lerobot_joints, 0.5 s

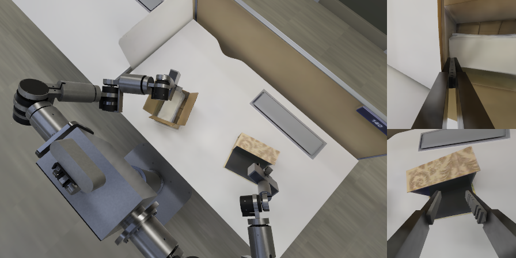R joints 152 -43 12 96 53 -53 -126, 515 -416 194, 52 22 -83, 8 -98 -21, 36. L joints -130 -107 142 -65 -7 99 14, 510 207 167, 24 11 -96, -89 -38 -27, 0. Camera 216 -236 1354, 17 17 -97, 71 -71 0
{"right_j1.pos": 152.3, "right_j2.pos": -42.6, "right_j3.pos": 11.9, "right_j4.pos": 96.4, "right_j5.pos": 52.7, "right_j6.pos": -53.0, "right_j7.pos": -126.1, "right_grip.pos": 46, "left_j1.pos": -130.3, "left_j2.pos": -107.2, "left_j3.pos": 142.4, "left_j4.pos": -64.5, "left_j5.pos": -7.0, "left_j6.pos": 98.8, "left_j7.pos": 13.6, "left_grip.pos": 0}

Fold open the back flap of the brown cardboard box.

{"right_j1.pos": 146.4, "right_j2.pos": -53.2, "right_j3.pos": 24.5, "right_j4.pos": 97.1, "right_j5.pos": 54.0, "right_j6.pos": -60.1, "right_j7.pos": -89.9, "right_grip.pos": 46, "left_j1.pos": -135.9, "left_j2.pos": -102.8, "left_j3.pos": 138.3, "left_j4.pos": -59.9, "left_j5.pos": -17.1, "left_j6.pos": 91.1, "left_j7.pos": 9.6, "left_grip.pos": 19}
